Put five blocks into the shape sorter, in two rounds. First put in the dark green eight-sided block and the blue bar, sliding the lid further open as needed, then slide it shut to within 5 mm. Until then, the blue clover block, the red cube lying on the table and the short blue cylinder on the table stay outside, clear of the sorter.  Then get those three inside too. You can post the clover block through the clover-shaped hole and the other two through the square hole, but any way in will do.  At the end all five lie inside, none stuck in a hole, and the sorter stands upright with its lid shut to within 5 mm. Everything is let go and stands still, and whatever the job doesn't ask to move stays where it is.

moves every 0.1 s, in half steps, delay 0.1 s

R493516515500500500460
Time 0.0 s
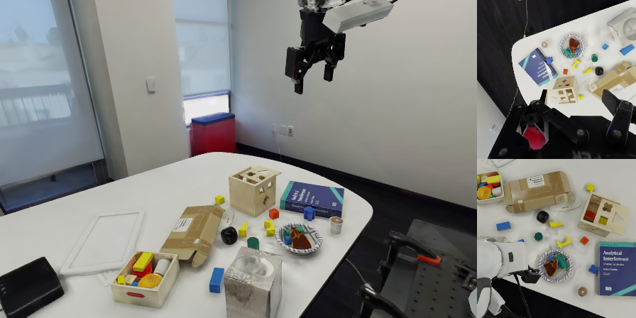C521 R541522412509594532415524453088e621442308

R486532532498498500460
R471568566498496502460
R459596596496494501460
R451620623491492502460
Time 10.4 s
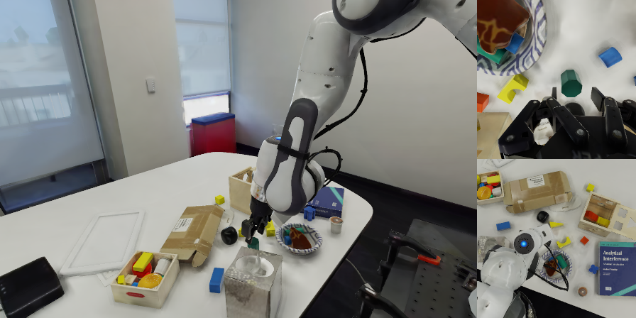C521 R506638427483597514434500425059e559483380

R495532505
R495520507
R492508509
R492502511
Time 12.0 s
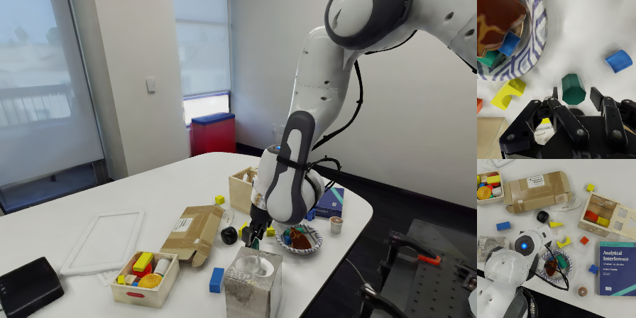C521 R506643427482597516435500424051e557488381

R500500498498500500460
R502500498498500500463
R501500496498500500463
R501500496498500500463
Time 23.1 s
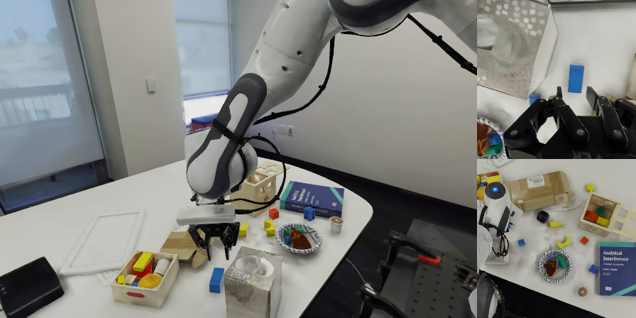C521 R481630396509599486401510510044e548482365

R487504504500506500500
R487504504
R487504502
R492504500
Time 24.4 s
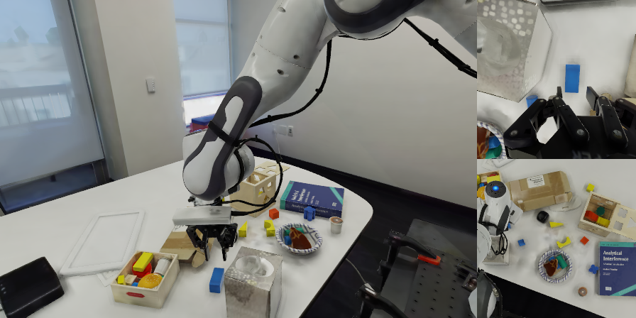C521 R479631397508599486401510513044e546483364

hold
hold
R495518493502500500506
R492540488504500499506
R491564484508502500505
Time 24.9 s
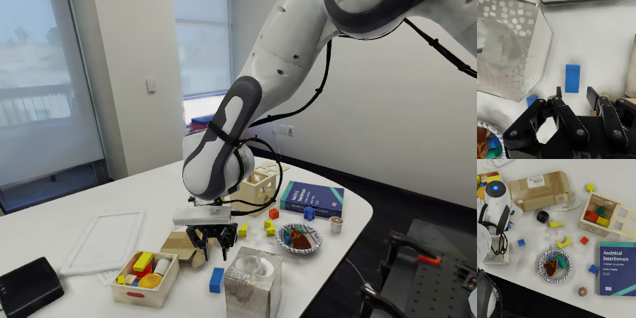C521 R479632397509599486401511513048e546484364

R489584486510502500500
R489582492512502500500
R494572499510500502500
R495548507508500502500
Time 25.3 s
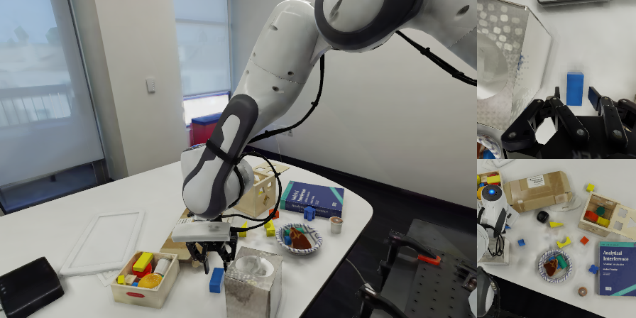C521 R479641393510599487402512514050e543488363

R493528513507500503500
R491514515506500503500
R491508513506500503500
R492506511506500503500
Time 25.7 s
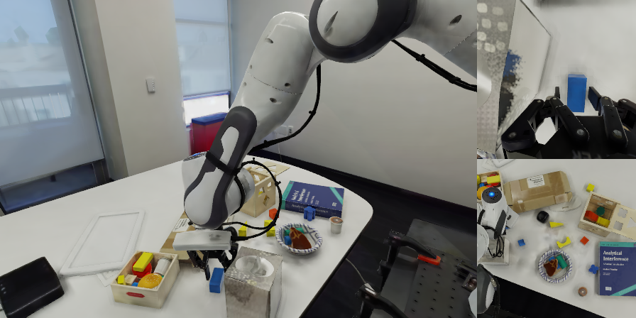C521 R479644393510599488402512514050e541492363

R494508509
R495508507
R497508504
R500506502
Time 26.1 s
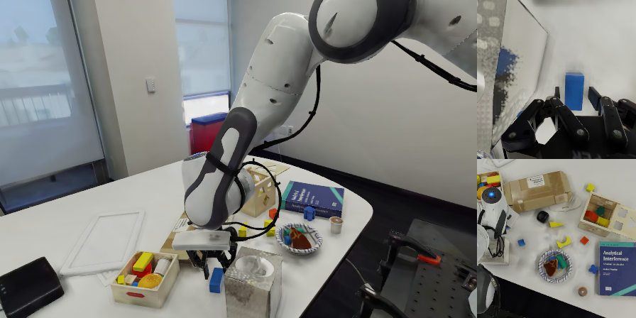C521 R478645394509599489402510515050e541492363

hold
hold
hold
hold
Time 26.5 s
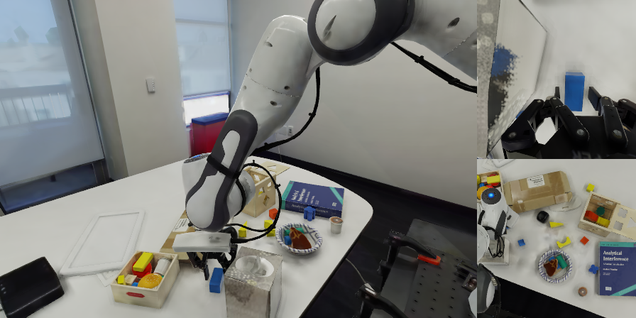C521 R478646394509599490402510515050e541493363

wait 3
R500498500500500500460
R500498500500500500460
R500498500500500500460
R500498500500500500462
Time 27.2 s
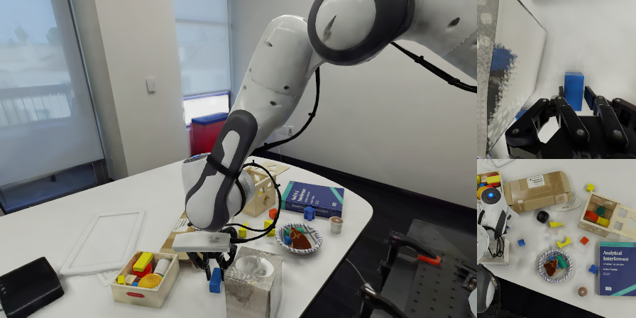C521 R478646394509599490402510515034e541493363

R500498500500500500470
R500498500500500500470
R500498500500500500470
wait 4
R504482509
R508464520500502500490
R518438552502506500490
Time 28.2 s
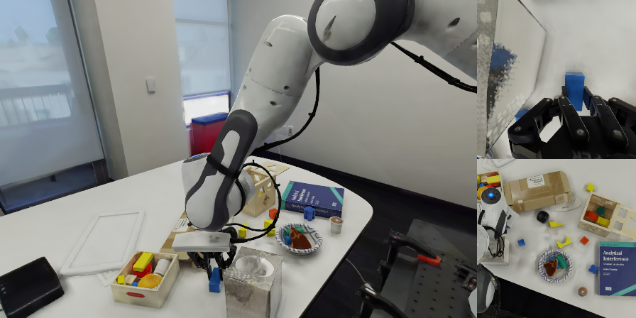C521 R478645395508599491402510515030e541492363

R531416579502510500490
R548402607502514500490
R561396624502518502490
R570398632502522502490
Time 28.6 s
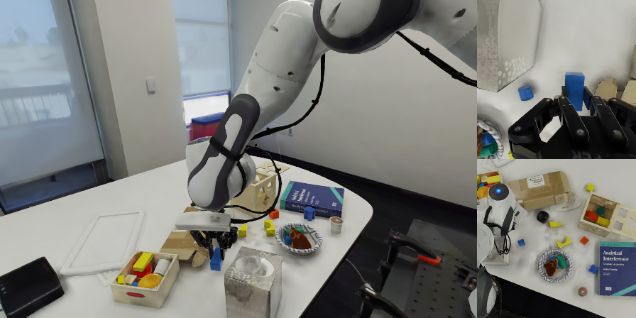C521 R479636408506600495402507521030e545487365

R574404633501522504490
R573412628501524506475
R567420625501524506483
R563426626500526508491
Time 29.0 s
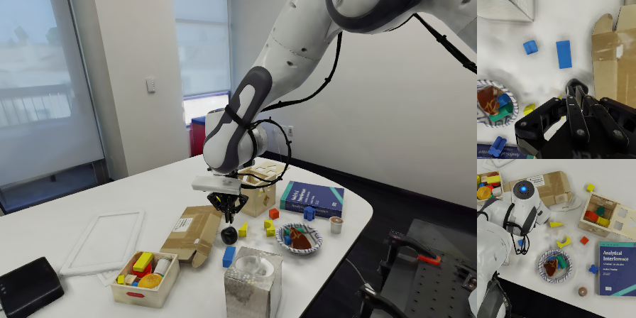C521 R489622432503600500406503535006e552481370

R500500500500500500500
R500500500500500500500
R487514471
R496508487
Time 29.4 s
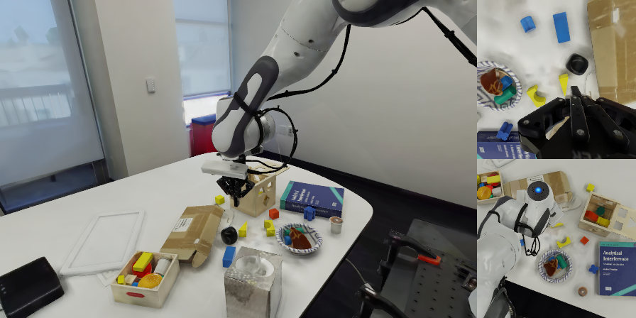C521 R492617441502600502408501540000e555479373

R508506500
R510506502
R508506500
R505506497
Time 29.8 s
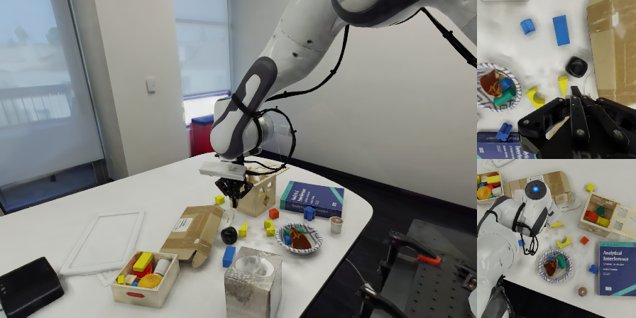C521 R492617441503600502408501540000e555479372

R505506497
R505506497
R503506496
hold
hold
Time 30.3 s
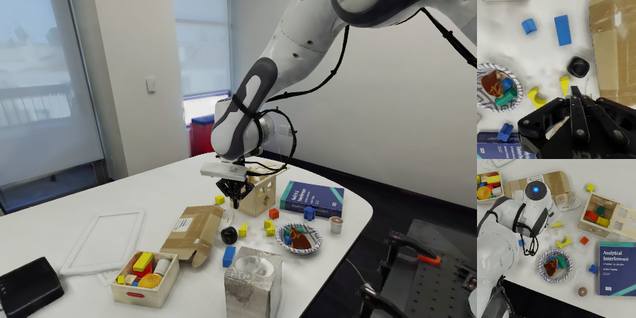C521 R493618441503600502408502540000e555479372

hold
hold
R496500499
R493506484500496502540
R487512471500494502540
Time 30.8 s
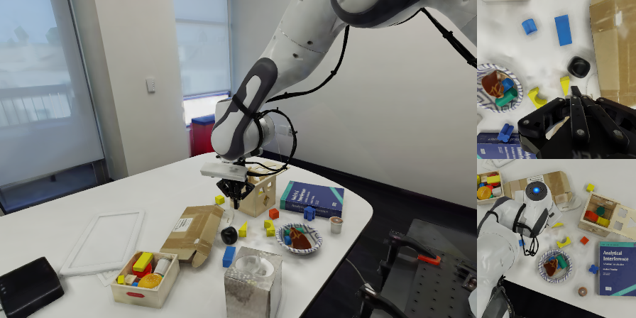C521 R493618441503600502408502540001e554479372

R481526441497484504540
R475538418497474504540
R472548403497468504537
R473552399497466504527
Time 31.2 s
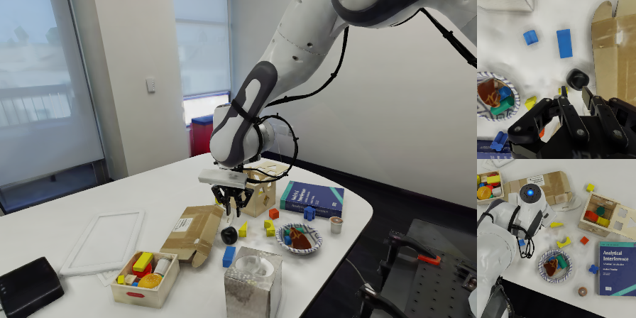C521 R490622433500600500406500533035e554479371

R480546417500472502519
R486538438502478500509
R494522468502486498500
R500510490504492499500
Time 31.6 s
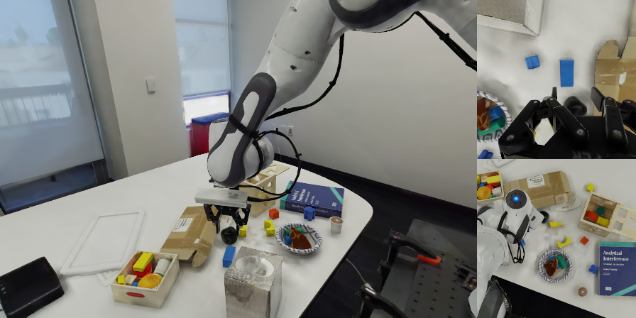C521 R486629419498600498402499521058e551481370

R502502500504494499500
R503500505504496499500
R506500503503496496500
R506500503
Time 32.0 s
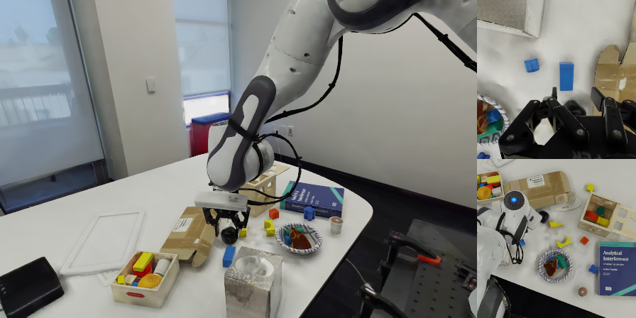C521 R485630418498600498402498520058e551481369

R506500503
R506500503
R504500503
hold
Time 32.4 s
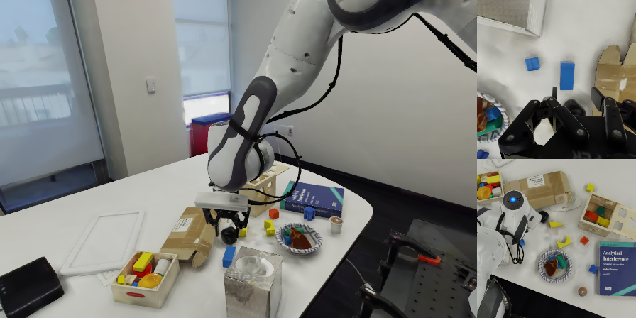C521 R486630419499600499402499518058e551481369

hold
hold
hold
hold
hold
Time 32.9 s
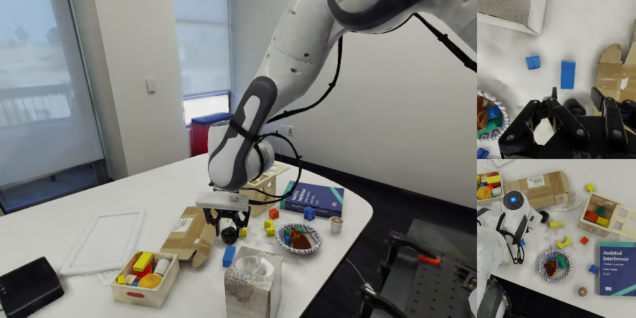C521 R486630419499600499402499518058e551481369

R497522493
R496546491
R496570489
R492588490502502500500
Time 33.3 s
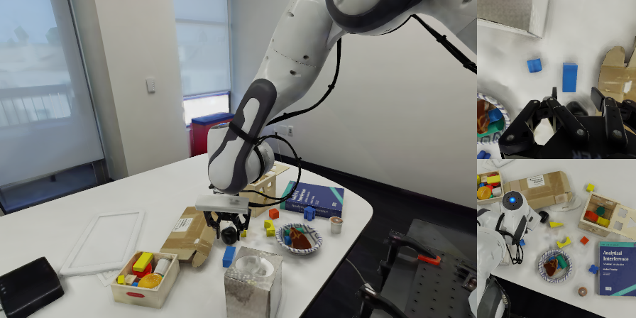C521 R487632417501600498402501518058e550483369

R490584498
R489572504
R486546509
R485524513
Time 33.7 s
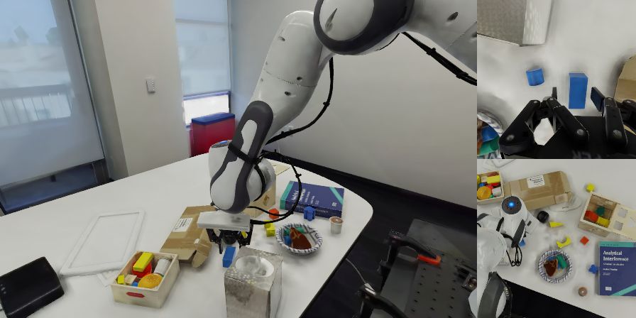C521 R488643414502600498402502519058e547489370

R483508513
R483502513
R486502511
R488502510
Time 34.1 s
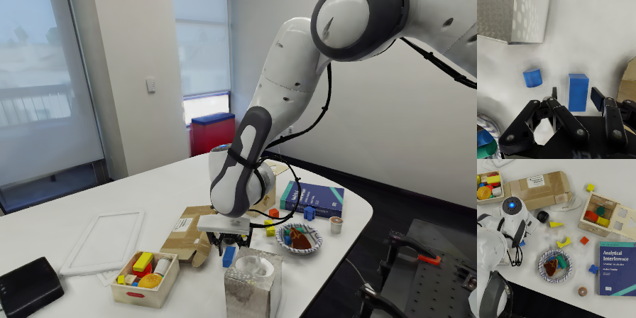C521 R488645415502600499402502519058e546491371

R491504506
R493504505
R498504502
R498502502
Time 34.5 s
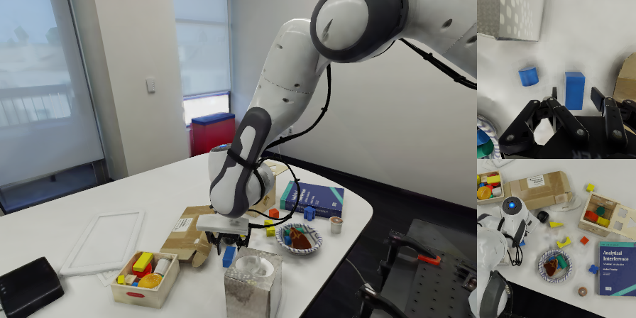C521 R486645416500600500402500519058e546492371

hold
hold
hold
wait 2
R502500498500500500460
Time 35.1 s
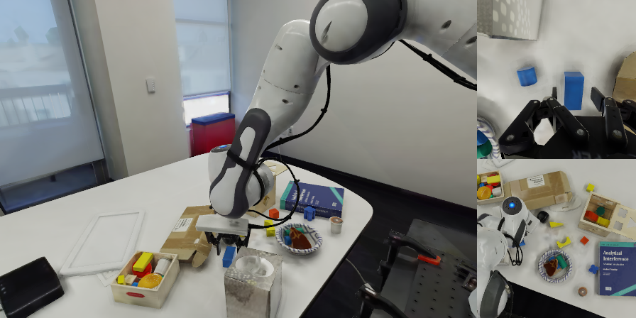C521 R486645416500600500402500519058e546492371

R502500498500500500460
R502500498500500500460
R502500498500500500460
R502500498500500500464
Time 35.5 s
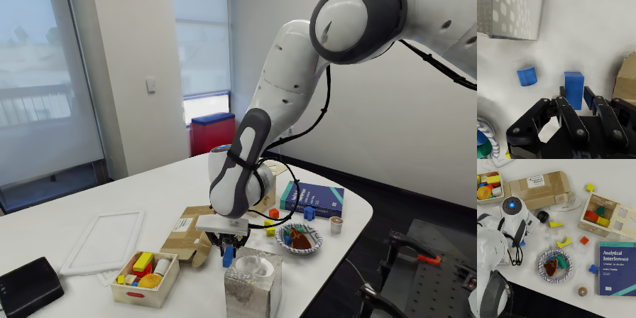C521 R486645416500600500402500519032e546492371

R502500498500500500471
R502500498500500500471
R502500498500500500471
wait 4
R502476498
R502452498
R506404513500506500490
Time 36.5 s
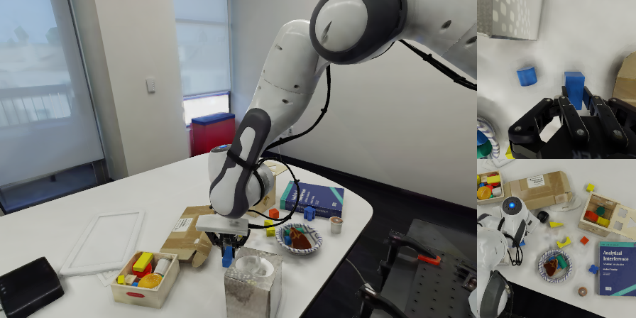C521 R486645416500600500402500519029e546491371

R511358527500510500490
R529330561500518500490
R546322586500522500490
R561342616498528502490
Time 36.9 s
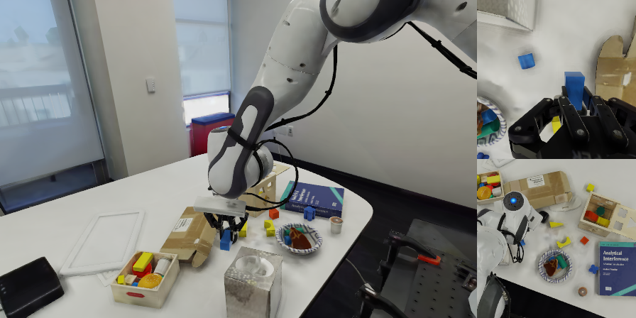C521 R485630424498600503403497524029e550483370

R570366632497532504490
R570398642497536504490
R563422649497536506490
R551440655497536507490
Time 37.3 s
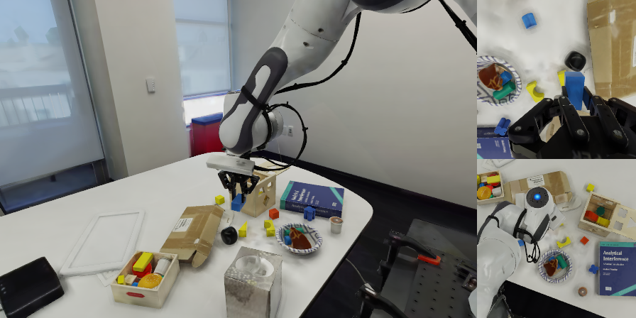C521 R496611446497600506408495539029e559474373

R544452659497536507490
R540468669497536507490
R537484676497534507490
R532504680497530507490
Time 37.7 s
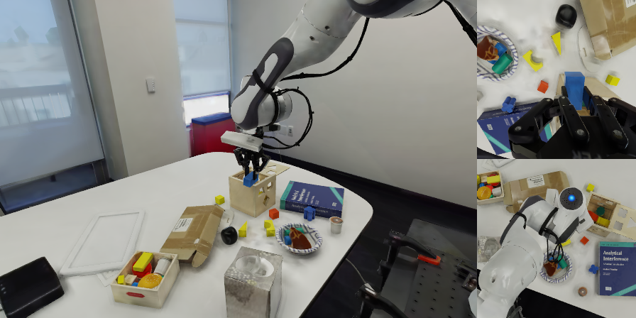C521 R507603470495600508417492556029e565476380

R530518679497524507490
R516532646495518507490
R504542615495512507490
R485534568495506505490
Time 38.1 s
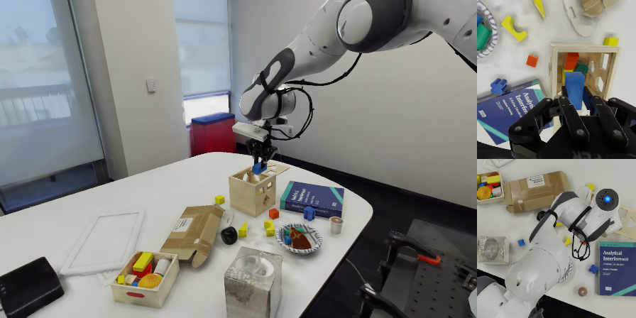C521 R516604494494599509426490566029e568489390

R473522535495500505490
R467506514495498505490
R471496504495498505490
R475490501495500505490
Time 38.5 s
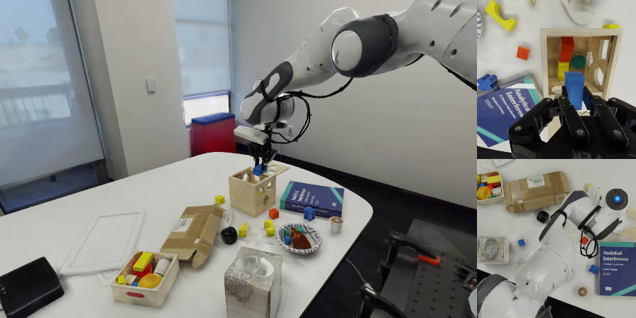C521 R517608500494599509427490567029e568498394

R478492498495500505490
R482494499
R488498500
R494500499
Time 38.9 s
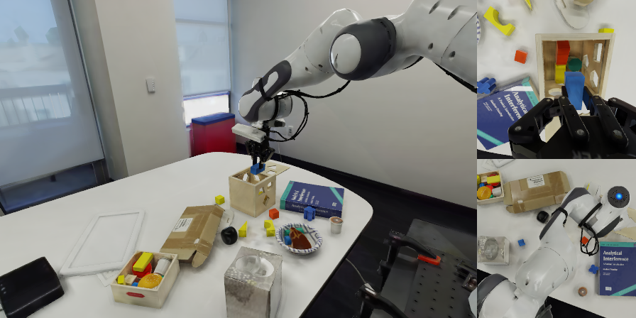C521 R514607500493599507427489568029e568500394

hold
hold
hold
hold
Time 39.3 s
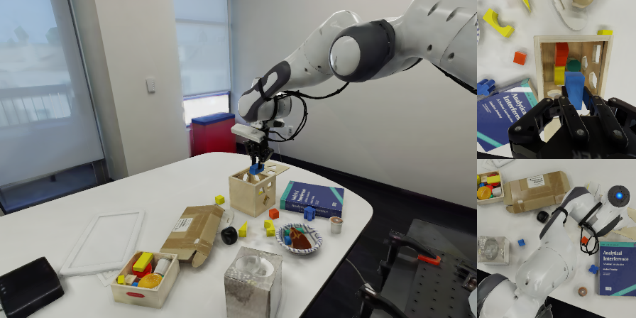C521 R513608500492599507427489568029e568500395

hold
R500518502
R495538505
R495560505
R497576507
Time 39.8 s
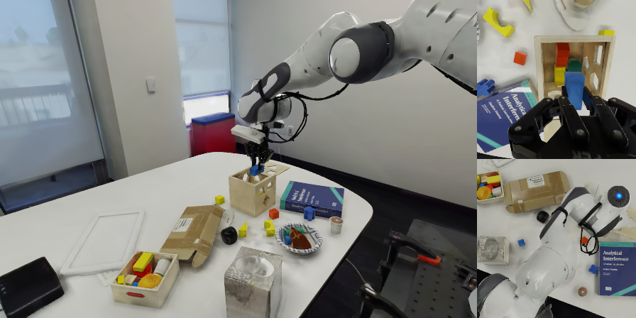C521 R513610500492599507427490567029e567502395

R497578507
R496572511
R499554518
R502540521
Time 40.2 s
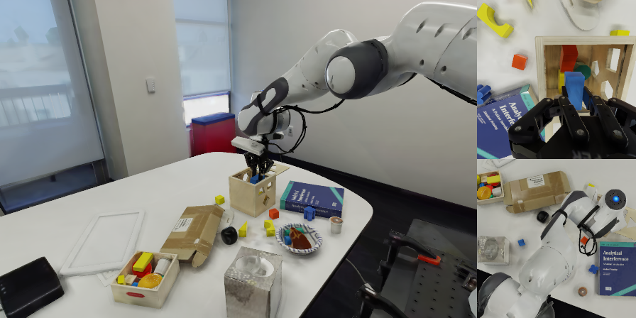C521 R514621499494600505426492567029e567509396

R502522521506500503490
R500510518505500505490
R497502516
R495500513
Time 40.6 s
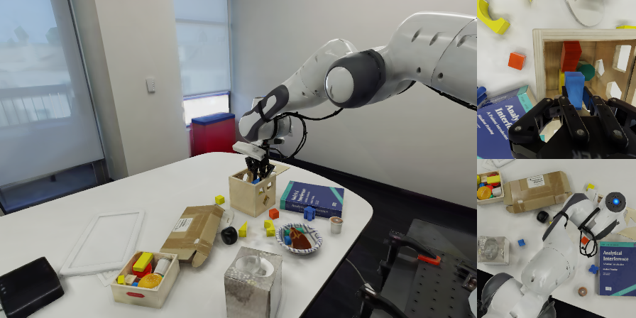C521 R515625500493600506427491567029e567513397

R496500511
R496502509
R497502507
R499504504
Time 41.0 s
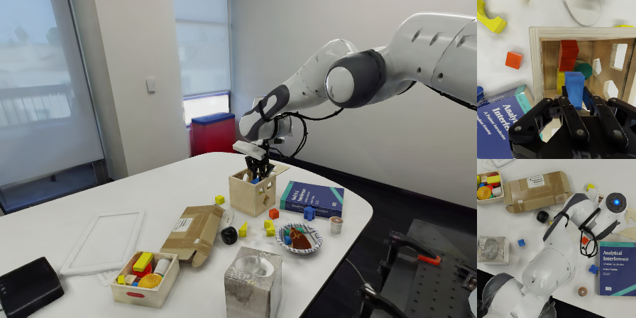C521 R514624501492599507427490567029e568513397

hold
hold
hold
hold
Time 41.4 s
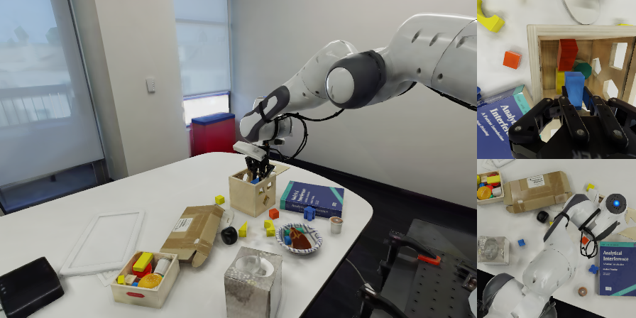C521 R514625502491599507427489567029e568514397

hold
R500498500498500498514
R500498500498500498508
R500498498498500498508
R503500496
